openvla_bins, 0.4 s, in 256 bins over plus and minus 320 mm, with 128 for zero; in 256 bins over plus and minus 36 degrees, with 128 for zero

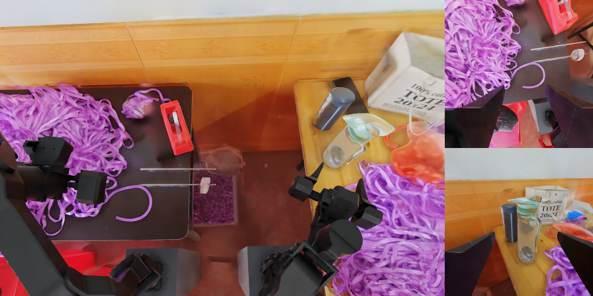R 268 62 642, 42 -77 47, 90 40 -16, 86. L -311 74 611, 9 10 99, 99 11 -11, 56. Camera 815, -1 -36 -93

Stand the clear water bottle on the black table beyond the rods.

128 128 128 128 128 128 255 111 126 116 157 111 96 168
